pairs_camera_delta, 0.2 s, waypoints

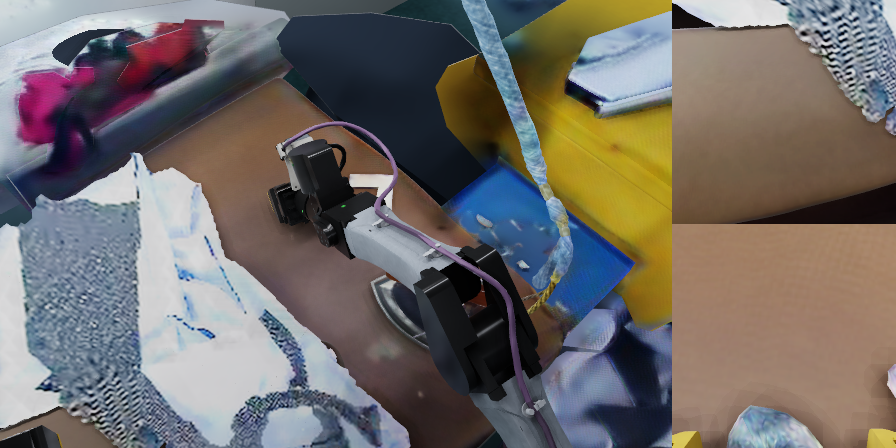R -66 -59 1008, -35 -24 90, 90 -36 25, 50. L -282 203 467, -16 15 98, 93 -30 20, 93. Camera 805, 0 -57 -82

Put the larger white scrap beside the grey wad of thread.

R: position x=+0 y=-3 z=-3 rotation rx=+0.1 ry=-0.1 rz=+0.0 grip=+1 | L: position x=+0 y=+0 z=+0
